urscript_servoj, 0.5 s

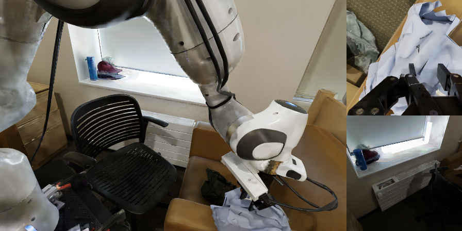R joints -52 36 10 -109 -8 144 -6, 463 -426 37, 0 0 -100, 53 85 0, 37. Camera 22 -429 526, 70 52 -48, 62 -78 7
servoj([-0.9074, 0.6316, 0.1712, -1.8982, -0.1381, 2.5179, -0.1133])
rq_move(148)

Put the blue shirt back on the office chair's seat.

servoj([-0.7594, 0.6918, 0.0903, -1.7711, -0.2293, 2.3835, 0.0422])
rq_move(149)
